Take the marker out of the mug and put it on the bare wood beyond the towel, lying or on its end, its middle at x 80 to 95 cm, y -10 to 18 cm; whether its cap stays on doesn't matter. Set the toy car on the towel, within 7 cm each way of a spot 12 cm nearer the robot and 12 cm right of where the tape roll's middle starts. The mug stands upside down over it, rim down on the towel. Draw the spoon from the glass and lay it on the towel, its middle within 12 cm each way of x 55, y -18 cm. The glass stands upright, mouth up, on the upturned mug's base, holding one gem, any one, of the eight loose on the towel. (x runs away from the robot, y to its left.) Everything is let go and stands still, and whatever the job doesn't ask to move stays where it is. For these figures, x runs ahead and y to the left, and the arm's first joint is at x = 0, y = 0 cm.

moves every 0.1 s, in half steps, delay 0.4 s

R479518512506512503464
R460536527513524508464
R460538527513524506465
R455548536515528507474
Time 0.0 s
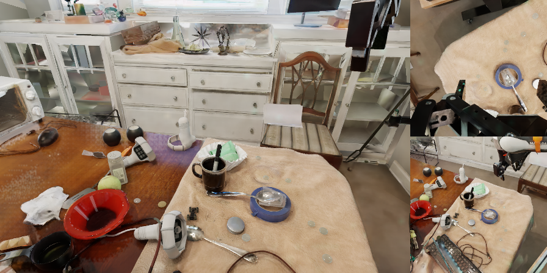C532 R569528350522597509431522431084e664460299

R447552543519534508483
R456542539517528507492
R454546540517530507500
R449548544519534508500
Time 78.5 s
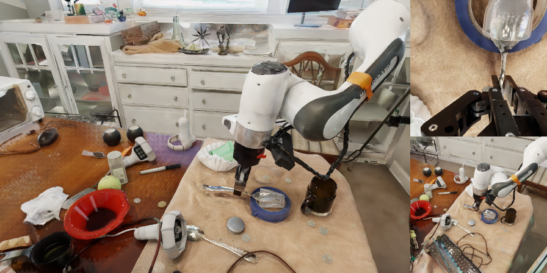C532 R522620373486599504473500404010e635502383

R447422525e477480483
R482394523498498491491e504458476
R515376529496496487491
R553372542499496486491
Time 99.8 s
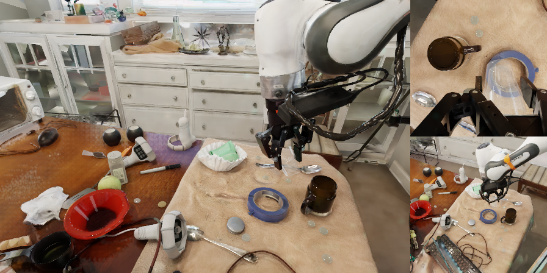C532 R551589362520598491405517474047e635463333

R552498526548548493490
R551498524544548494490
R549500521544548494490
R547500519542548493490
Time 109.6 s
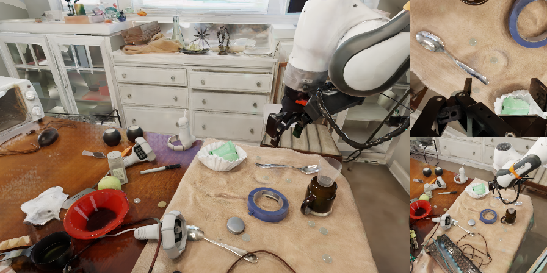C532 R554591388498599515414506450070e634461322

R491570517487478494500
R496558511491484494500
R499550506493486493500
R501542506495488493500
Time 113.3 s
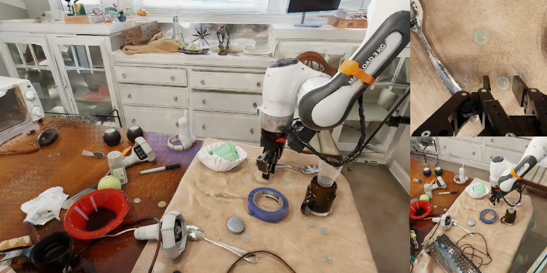C532 R551626396503600500435502424031e628481364

R488502498501504504500
R488502498501504504500
R490502498
R494502499
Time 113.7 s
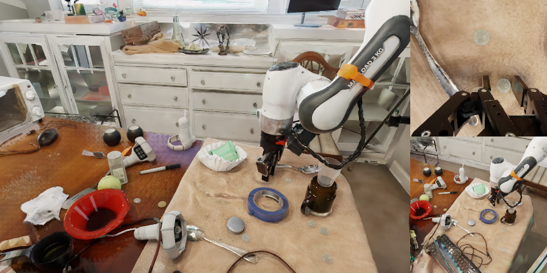C532 R551628396502600500434501425031e628482364

hold
hold
hold
hold
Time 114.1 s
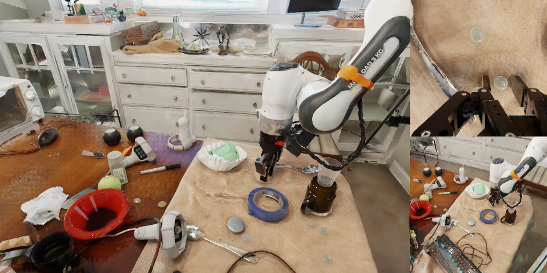C532 R549628395500600500433500426031e627482365

hold
R502500500500500500470
R502500500500500500470
R502500500500500500471
R500500500500500500481
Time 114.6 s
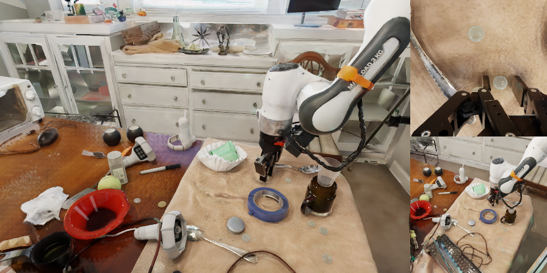C532 R549628395500600500433500426031e627482365

R500500498500500500484
R500500498500500500485
R500500498500500500484
hold
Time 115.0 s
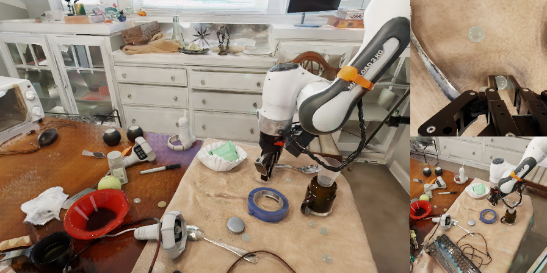C532 R549628395500600500433500426016e628482364

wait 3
R503462496
R505426493
R513386486
R528356481497500495490
R548344470498498491490
R562342461498496487490
R575352445499496486490
R585362434499496484490
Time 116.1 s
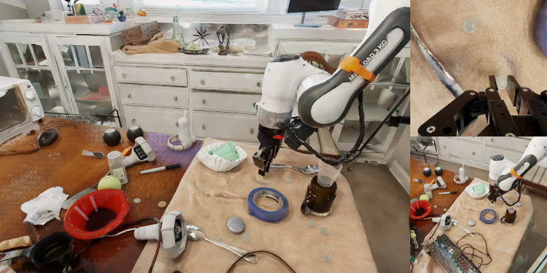C532 R546618395497600499432497427016e631477359

R600382423497496481490
R611398415500496480490
R612430413503496482490
R605456418505496487490
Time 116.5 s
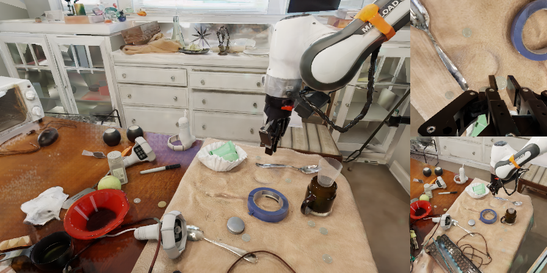C532 R550596390499600496432496427016e635466341

R593476428506496491490e515504330
R574486442503498494490e519508375
R560492452
R546498458
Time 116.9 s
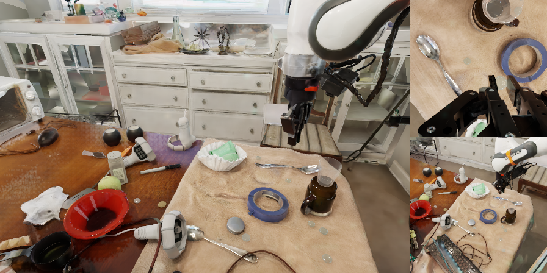C532 R562585378506600493432499426016e634460314

R540500461
R533500463
R529500467
R526498468
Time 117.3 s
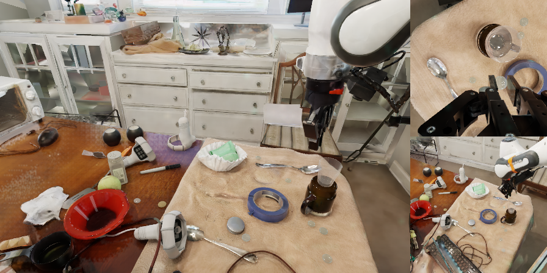C532 R570584372509599496432504427016e636461299

R524498470
R522498471
R522498471
R517496475
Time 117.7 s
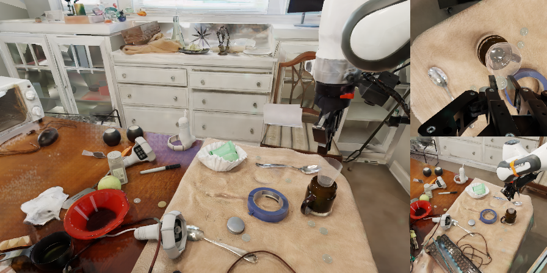C532 R574585369510599496432504427016e638461294

R514496478
R509494483
R507494485495496503490
R507496485495496503490
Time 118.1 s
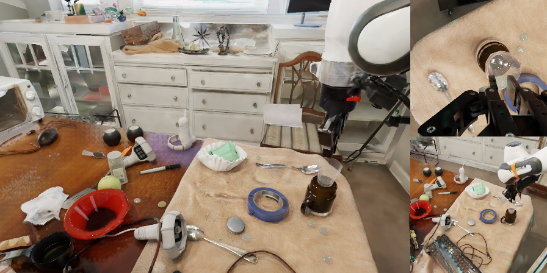C532 R576585367510599496432504427016e639462291

R507496485493498503490
R506496487
R503496492
R503498496
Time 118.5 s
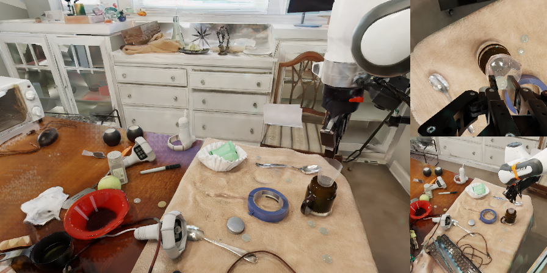C532 R576585366509600496433504426016e639462289

hold
hold
hold
hold
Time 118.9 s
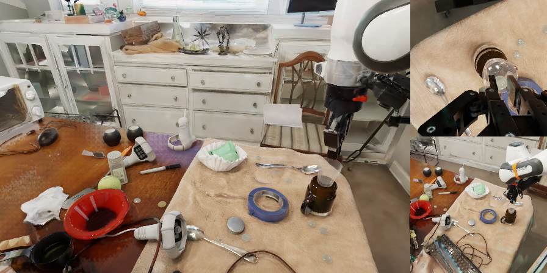C532 R577585365509599494433502426016e639463288

hold
R496512499
R496522497
R496528497
R492532499
R490532500
R487532502
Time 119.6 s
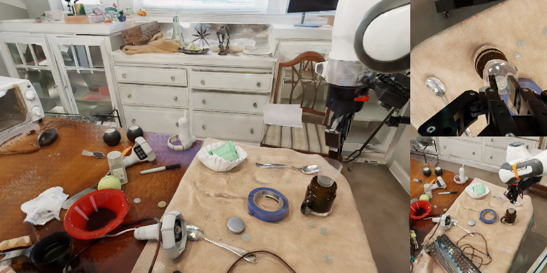C532 R578585364509599494433502426016e639463287

R487532502
R487530504
R489524504
R489518506
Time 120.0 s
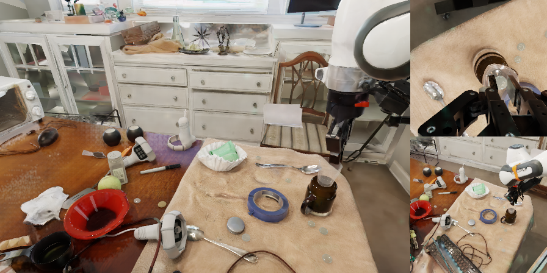C532 R578588363509599493434501425016e639462289

R488514508
R490510508
R490510508
R490510508
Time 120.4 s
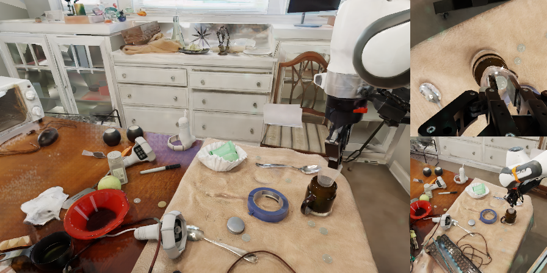C532 R578590363509599493434501425016e639462291

R491508506
R493506505
R497502504
hold
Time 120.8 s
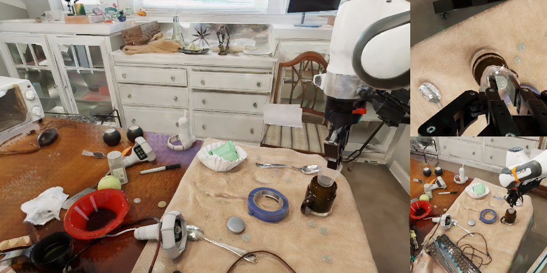C532 R577591363509599494433501425016e638462291

hold
R498496502
R498496502
hold
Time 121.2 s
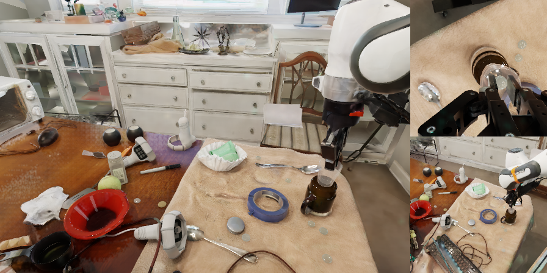C532 R577592363508599494433501426016e637461293

hold
hold
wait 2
R502500498500500498514
hold
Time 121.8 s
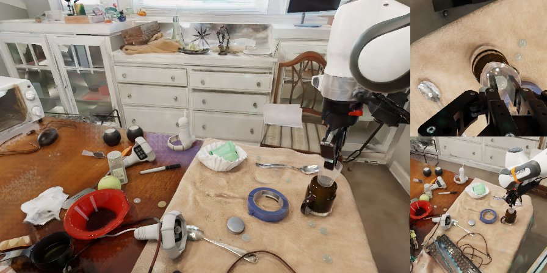C532 R577592364508600494433501426016e637461293

hold
R502500498500500500496
R507504497
R516512493498500498491
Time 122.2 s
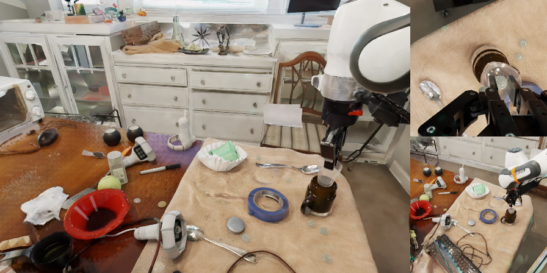C532 R577592364509599495433502426021e637461293

R513512494
R509506498
R504502499
hold
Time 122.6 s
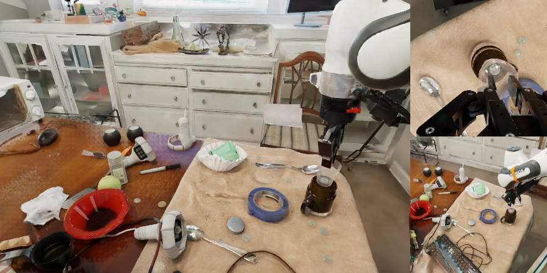C532 R576591364508600495433502426017e637462293

hold
hold
hold
hold
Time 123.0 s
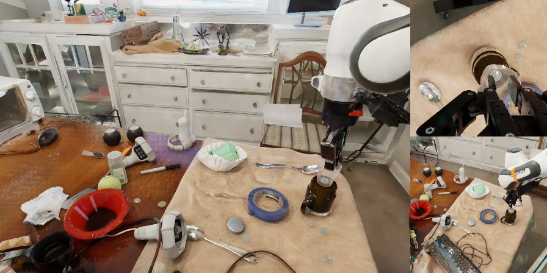C532 R577592363509599494433502426019e638462292

hold
R495464503
R493430505
R493432503
R494444501
R497466495
R499480494
R499486492494500501500
R498488491493500503500
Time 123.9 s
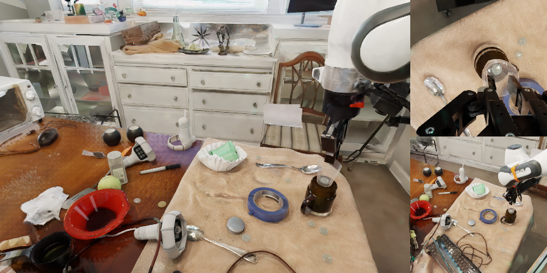C532 R576586365509600497433504426019e638462289

R495490493493500503500
R495492495
R493496495
R494498497
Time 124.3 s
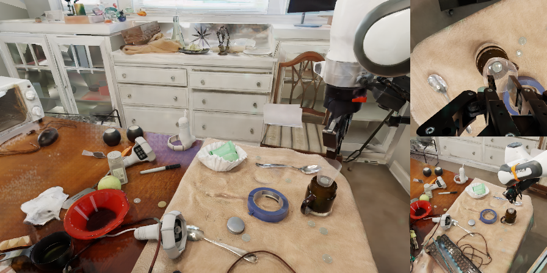C532 R577584365510599497433504426019e639463286

R496502497
hold
hold
hold
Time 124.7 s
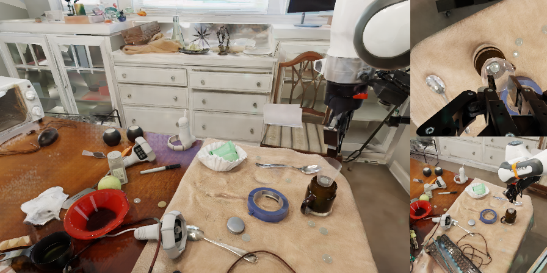C532 R576583364509599495433502426019e640463287

R479470504500500500540
R458438508500500500540
R441408513500500500540
R433390520502502498540
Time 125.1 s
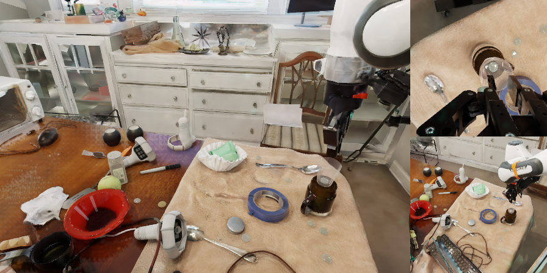C532 R576583364508599495433502426019e640463287

R456418520503502496540
R480452521505504495539
R501484518503504492530
R511500516503504492522
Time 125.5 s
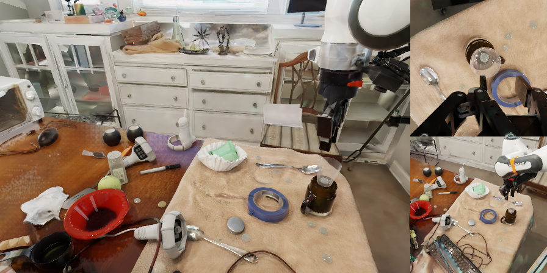C532 R568573364506600493434499425046e640463287

R511502516503504492514
R509502516503504492505
R506502511503504494500
R501502506
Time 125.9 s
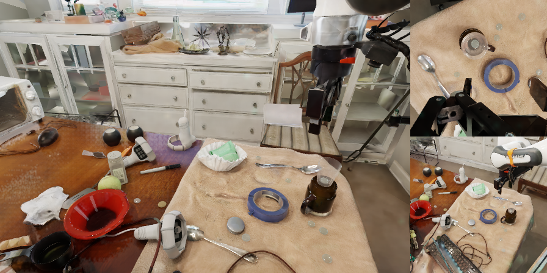C532 R564567364506600493434499425079e640463287

hold
hold
hold
hold
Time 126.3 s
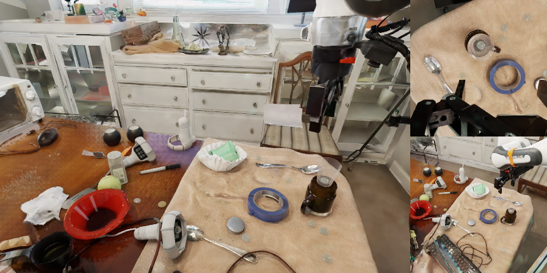C532 R566567366509599494433502426084e639463287

hold
hold
hold
hold
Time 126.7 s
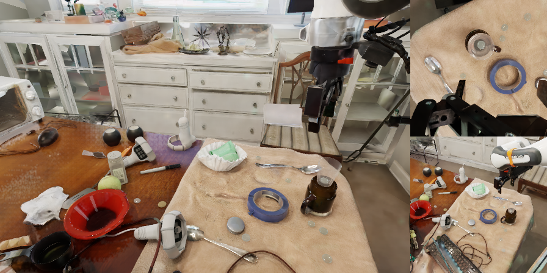C532 R565567366509599495433502426084e639463288

hold
hold
hold
hold
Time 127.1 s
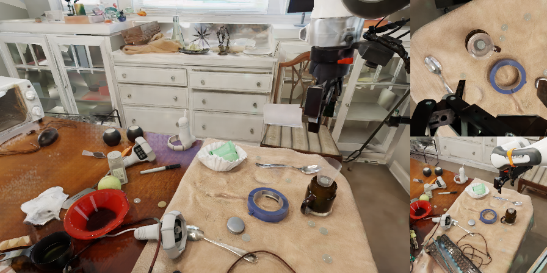C532 R565567366509599495433502426084e639463288

hold
hold
hold
hold
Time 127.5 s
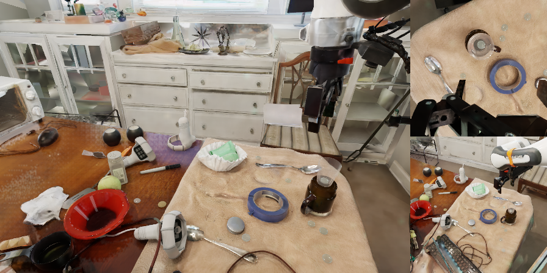C532 R565567366509599495433502426084e639463288

hold
hold
hold
hold
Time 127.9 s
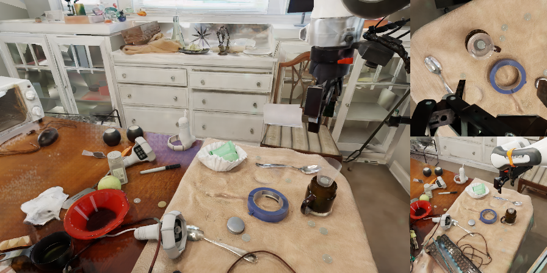C532 R565567366509599495433502426084e639463288

done
